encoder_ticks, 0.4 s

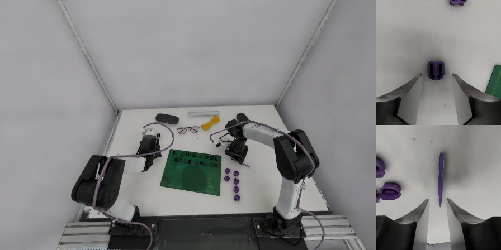R joints 23 112 76 -56 0 -40, 304 -205 35, -2 -1 -100, 88 -47 -1, 26. L joints -12 90 32 18 -17 -15, 360 272 35, 76 14 -64, 19 -98 1, 45. Camera -115 52 825, 64 3 -76, 1 -100 -3
2305,3322,2913,1411,2048,1594,26,1909,3073,2413,2256,1855,1875,45

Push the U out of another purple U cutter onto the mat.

2306,3321,2927,1407,2051,1599,26,1909,3073,2413,2256,1854,1875,46
